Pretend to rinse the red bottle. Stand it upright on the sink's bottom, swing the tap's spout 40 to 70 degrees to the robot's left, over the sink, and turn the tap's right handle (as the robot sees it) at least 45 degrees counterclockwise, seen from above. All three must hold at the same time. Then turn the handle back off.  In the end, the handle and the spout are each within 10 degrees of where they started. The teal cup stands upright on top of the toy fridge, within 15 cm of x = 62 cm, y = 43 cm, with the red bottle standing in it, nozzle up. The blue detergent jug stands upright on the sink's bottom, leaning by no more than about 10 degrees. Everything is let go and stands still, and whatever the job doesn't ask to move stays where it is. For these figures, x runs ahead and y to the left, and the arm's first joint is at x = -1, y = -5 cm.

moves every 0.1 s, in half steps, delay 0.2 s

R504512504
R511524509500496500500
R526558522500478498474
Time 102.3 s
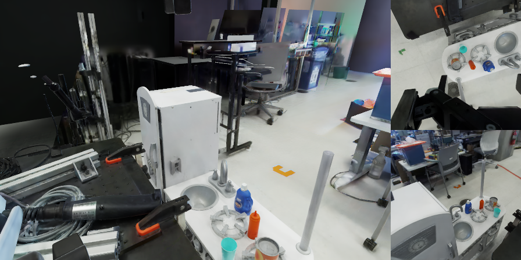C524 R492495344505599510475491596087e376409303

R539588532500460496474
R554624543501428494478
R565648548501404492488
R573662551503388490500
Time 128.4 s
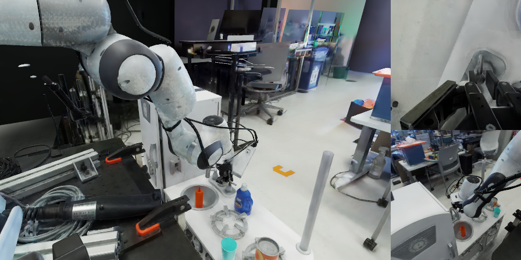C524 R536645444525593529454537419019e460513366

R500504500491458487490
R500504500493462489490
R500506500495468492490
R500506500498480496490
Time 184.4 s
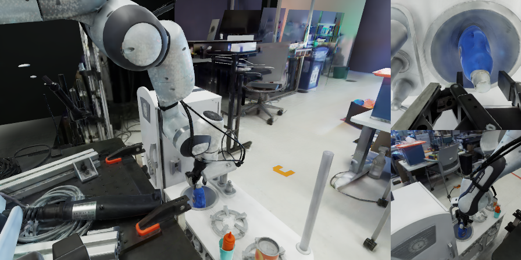C524 R502647439487597520416500445049e464498367

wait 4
R498486500
R498470500
R503446486500498500500
R507422467
R516408416498492500522
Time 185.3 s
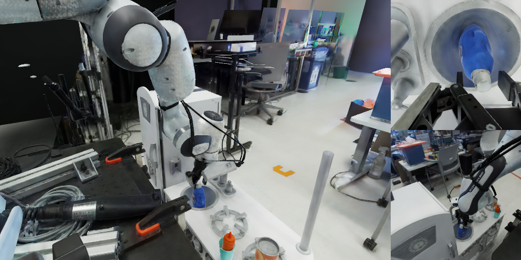C524 R503646440486597520416500445049e464497366

R524402369498486500522
R532410326498482500519
R531418302498480500509
R528430292498478500500
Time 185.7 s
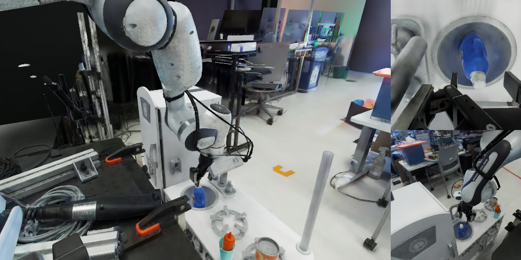C524 R509637429485597520419500441072e470486359

R523438297498478500500
R521446303500478500500
R520452307500476500500
R517460322498480500500
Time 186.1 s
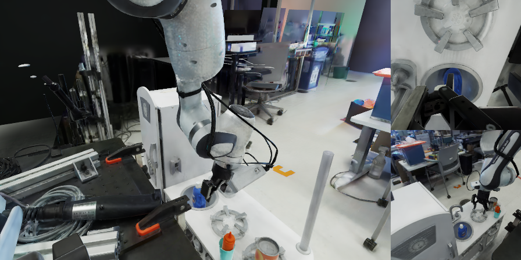C524 R518630399483597518426500433072e477475342

R514466334498482500500
R504474379498488502500e503464421
R496482416498492502500e501474446
R488484457498494502500
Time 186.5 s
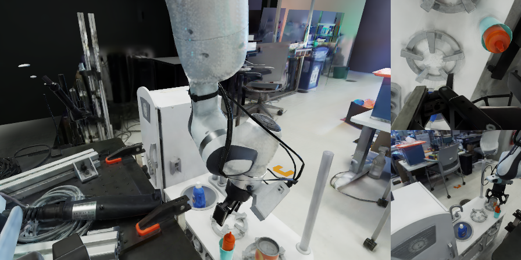C524 R524628376483597518432501427072e480471328

R482486482
R482486496
R482486498
R483486494
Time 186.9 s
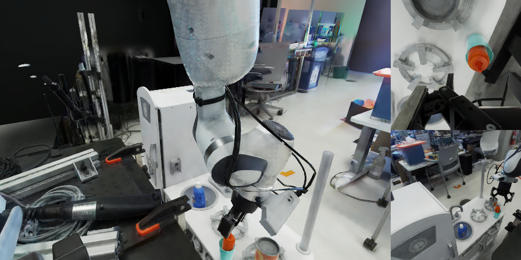C524 R525628368482597518433501426072e481470321

R483486490
R485486489
R491488491
R497490490
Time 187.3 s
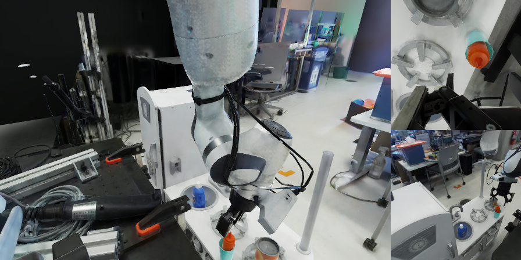C524 R524628369481597518434501425072e481470321

R499496492
R501500494
R502504498
R502504502
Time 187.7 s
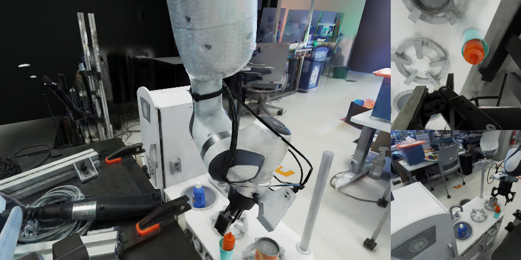C524 R523626368481597517435500424072e480468321

R502504504
R502504504
R502504502
R504502502
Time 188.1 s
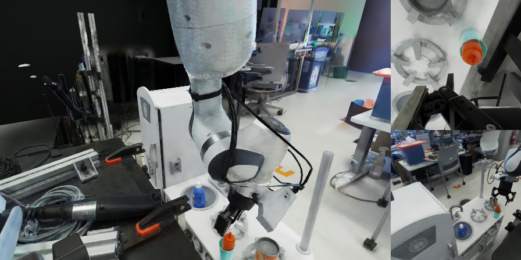C524 R522626368481597516434500425072e480467322

R504502500
R504502500
R504502502
R504502502
R504502502
R502502502
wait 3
R500516502
R500530502
R500564502
R502594502
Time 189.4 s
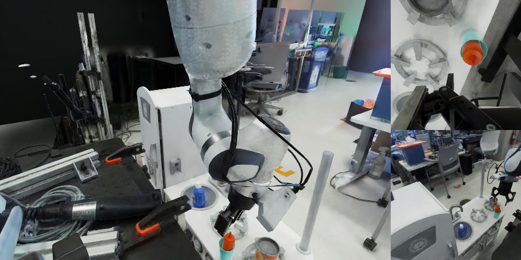C524 R523626368481597516434500425072e480469322

R504608502
R506610503
R509594505
R511578507
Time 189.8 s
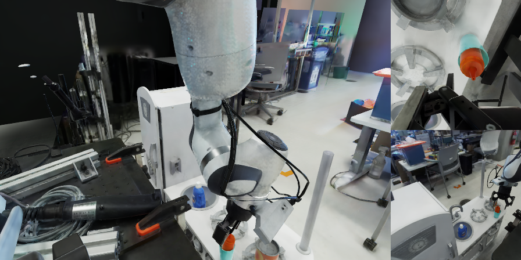C524 R521636367480597516433499425072e481476323

R513550507
R515528505
R512514503
R510508501
